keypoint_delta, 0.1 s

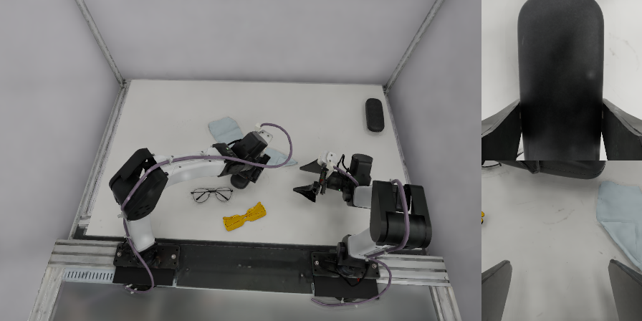R 182 881 433, -92 17 36, 36 2 93, 81. L 9 893 475, 27 82 51, 83 7 -56, 63. Camera 960, -1 87 49, 100 2 0

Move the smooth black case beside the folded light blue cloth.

R500500500498500496501500504 L496489512508485488594496460
